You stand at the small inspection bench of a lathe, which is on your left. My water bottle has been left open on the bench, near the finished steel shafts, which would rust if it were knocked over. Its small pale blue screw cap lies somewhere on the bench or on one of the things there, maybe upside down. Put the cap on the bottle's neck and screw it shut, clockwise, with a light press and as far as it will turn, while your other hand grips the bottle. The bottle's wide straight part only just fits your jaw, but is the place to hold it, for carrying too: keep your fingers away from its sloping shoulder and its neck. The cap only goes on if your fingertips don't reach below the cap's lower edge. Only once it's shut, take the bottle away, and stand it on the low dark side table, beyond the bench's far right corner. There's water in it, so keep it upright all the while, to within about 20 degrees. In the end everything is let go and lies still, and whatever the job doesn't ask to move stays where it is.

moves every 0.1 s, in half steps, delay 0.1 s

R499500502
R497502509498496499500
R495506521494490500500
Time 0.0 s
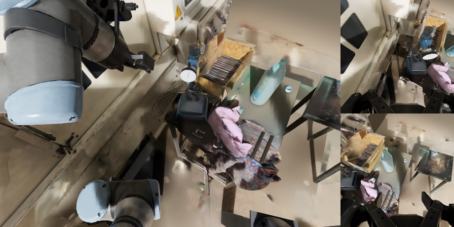C561 R611581300510587549598501480088 L467585330512588545598498479087

R491512537492484499500
R490518554487476500500
R490524571485470499500
R490534588485464501500
R491542603483458500500
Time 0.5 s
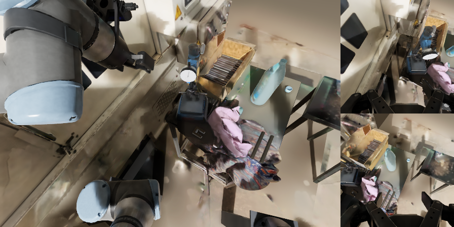C561 R610583306505589545599499489088 L467585330512588545598498479087

R495554617484452503500
R501564630483446505500
R508578639485442507500
R518590648487438512500
R529606652491436514500
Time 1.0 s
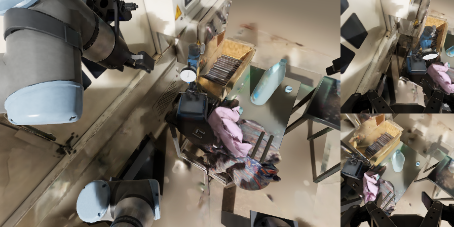C561 R609592324494593537599501515088 L467585330512588545598498479087

R542618657496436518500
R553632657500436519500
R565646652505436523500
R578658646510438525500
R587668637515440524500
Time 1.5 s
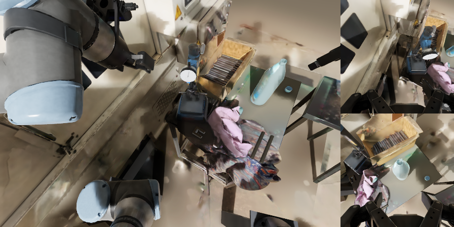C561 R615610347474592528588510546088 L467585330512588545598498479087

R595674627520444526500
R602680614525448526500
R605682599529452525500
R608682585532456524500
R607678570534460523500
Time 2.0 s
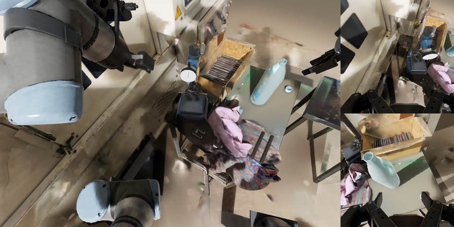C561 R629636366454585527569515571088 L467585330512588545598498479087

R603672556535464521500
R597662543534470518500
R589650531533474516500
R577634521531480515500
R565614514528484512500
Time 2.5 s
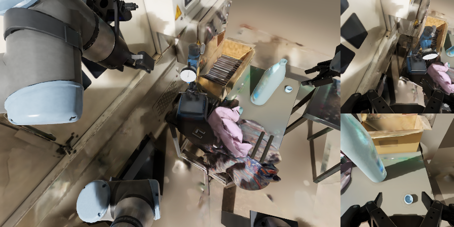C561 R644661375440574531553508584088 L467585330512588545598498479087

R552592508522488510500
R538566505517492506500
R525542502509494503500
R515524501506496502500
R508512501
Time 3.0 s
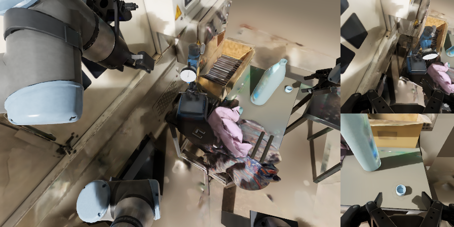C561 R651674376435568535548501588088 L467585330512588545598498479087

R504506499
R502504501
hold
hold
hold
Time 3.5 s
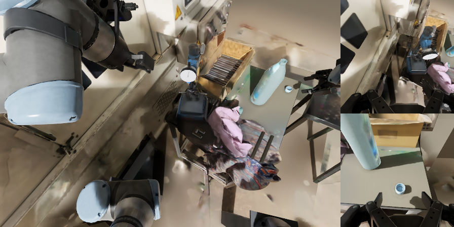C561 R652675376434567535547500588088 L467585330512588545598498479087

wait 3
R492508504500502500461 L500500500502510505500
R485516507500502500461 L500500500502522511500
R477524511500500500461 L500500500505532517500
R470532513 L500500500506538519500
R471530511500500500468 L500500500506538519500
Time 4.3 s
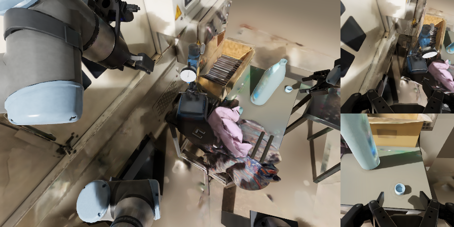C561 R651676377435567535547500588074 L467585330512588545596501472087

R468532512500500500483 L500500500507544524500
R470534513 L500500500506550525500
R470534513 L500500500507556528500
R475528510 L500500500507548524500
R478524507 L500500500508558531500
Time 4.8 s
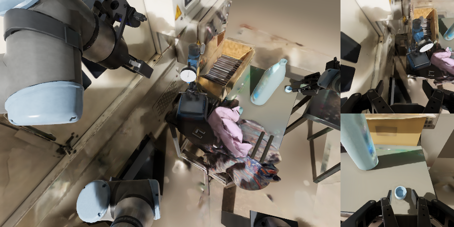C561 R647681379435567535547500588049 L467585330512588545586514450087

R483520507 L500500500509570535500
R485518505 L500500500511582542500
R486514504 L500500500512592549500
R488512504 L500500500514598551500
R490510503 L500500500514600551500
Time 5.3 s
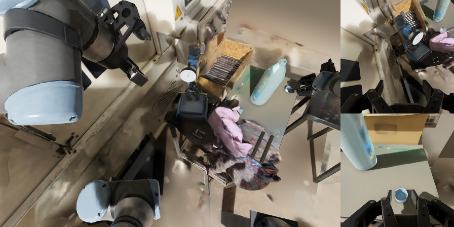C561 R645684380435567535547500588049 L467585330512588545557531424087

R493508502 L500500500514602551500
R494506500 L500500500514602551500
R496504501500500500460 L500500500509578539500
R496504501500500500460 L500500500507554528500
R498502499500500500460 L500500500505530517500
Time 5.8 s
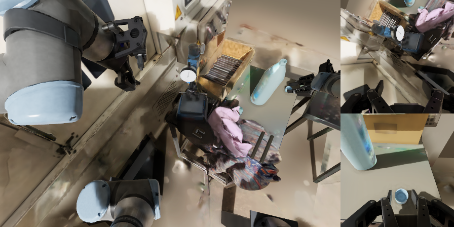C561 R644685380435567535547500588049 L467585330512588545504545411087

L500500500502514507500
R498500499500500500463 L500498500501506504500
R500500500500500500475
R500500500500500500475
R500500500500500500475
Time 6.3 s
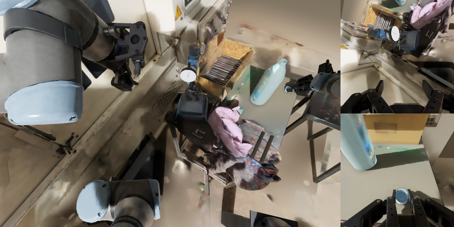C561 R643685380435567535547500588030 L467585330512588545493546412087

hold
hold
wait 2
R503494499
R505488498
R506482496
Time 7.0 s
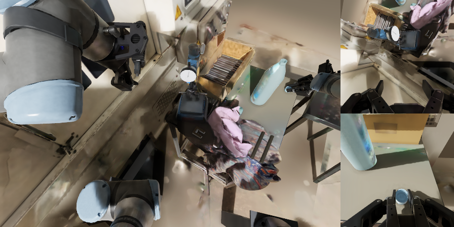C561 R643685380435567535547500588030 L467585330511589545493546411087

R508478496
R510474497
R509474499
R509476499
R509478499
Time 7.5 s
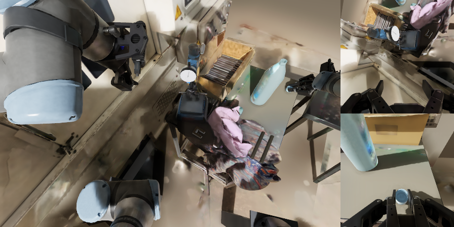C561 R644683379434567535547500588030 L467585330511589545493546411087

R508480501
R508480501
R508482501
R508482501
R506484500
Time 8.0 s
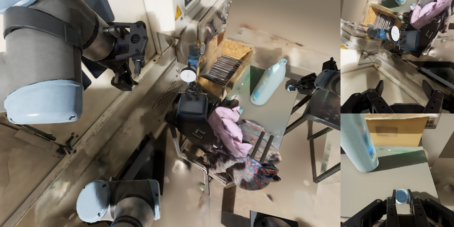C561 R645681379434567535547500588030 L467585330511589545493546411087

R506484500
R506484500
R506484500
R506484500
R506486500
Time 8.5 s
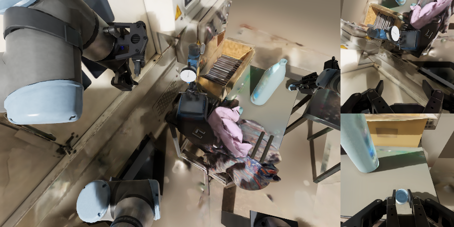C561 R645680379434567535547500588030 L467585330511588545493546412087

R506486500
R506486500
R506486502
R506486502
R506488502
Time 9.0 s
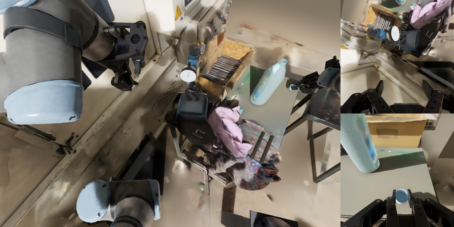C561 R645678379434567535547500588030 L467585330511588545493546412087

R506488502
R506490502
R504492501
R504492501
R504492501
R504494501
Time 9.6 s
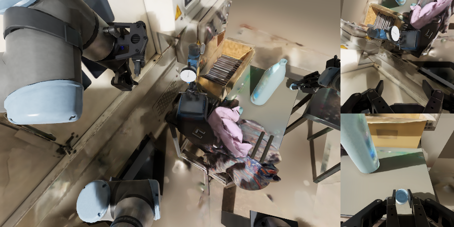C561 R646678379434567535547500588030 L467585330511588545493546412087

R504496501
hold
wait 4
L501500504502502501500
L504498512504504501500
L512496527507508505500
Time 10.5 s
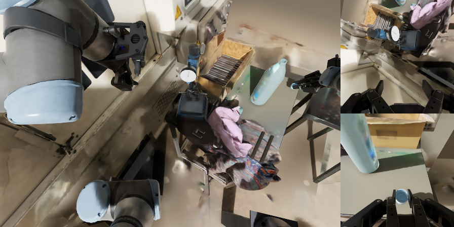C561 R646677379435567535547500588030 L467585330511588545493546412087

L520494545510514508500
L530490564513518511500
L543486581519524513500
L559482597524528517500
L575480611528532518500
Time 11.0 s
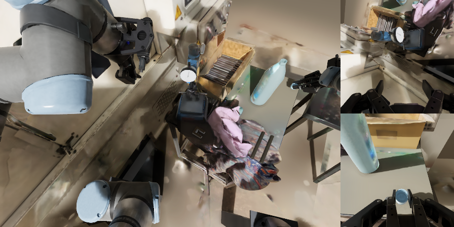C561 R646677379435567535547500588030 L470583337511586550484551415087

L595480621531536520500
L618482629535540521500
L641484630539542522500
L665488626543544522500
L690494618547546523500
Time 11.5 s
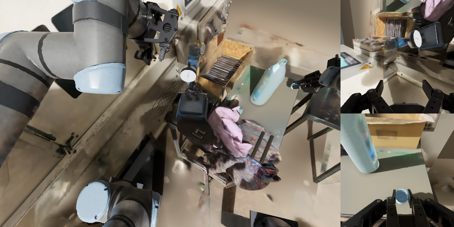C561 R646677379435567535547500588030 L485581356513578561464561430087

L711500604550546522500
L732506588551546518500
L751514565552546516500
L764522540552544514500
L705520519541534510500
